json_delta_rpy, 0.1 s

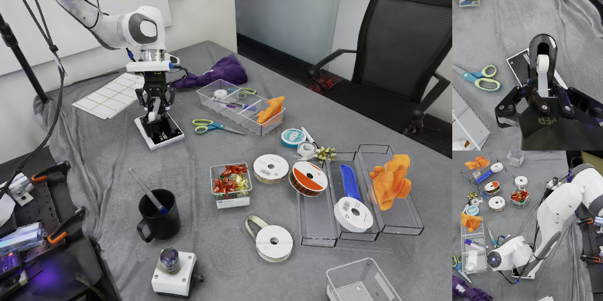R 532 146 48, -31 -38 -87, -79 62 1, 50. Camera 269 -716 624, 39 64 -66, 82 -58 -7

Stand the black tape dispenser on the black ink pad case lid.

{"arm": {"position": {"x": -0.2, "y": 0.4, "z": -0.6}, "grip": 0.12}}
